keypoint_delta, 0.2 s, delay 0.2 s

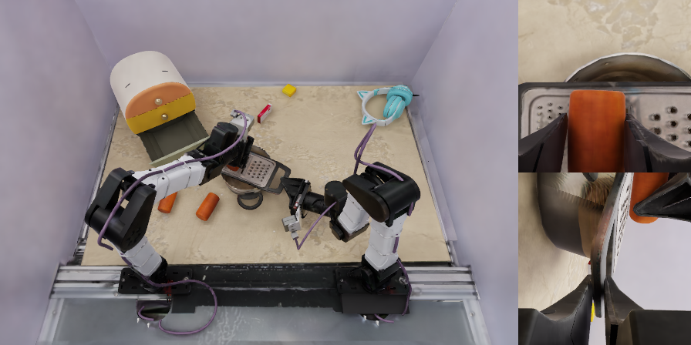R 79 895 446, -89 22 40, -20 -98 9, 9. L -55 866 537, 35 61 71, 90 -1 -44, 44. Camera 974, 0 88 47, 100 0 0

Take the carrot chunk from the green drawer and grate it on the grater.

R500500500498491501502509499 L473517501447518509526516470
